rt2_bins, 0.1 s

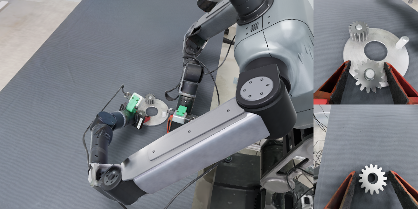R 186 68 21, 7 68 -73, 100 -10 1, 57. L 341 20 18, -32 -74 -60, -92 39 1, 57. Camera 122 614 829, 17 -62 -77, -97 -26 0

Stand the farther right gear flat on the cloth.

0 128 128 136 128 128 128 97 128 128 128 128 128 128 98
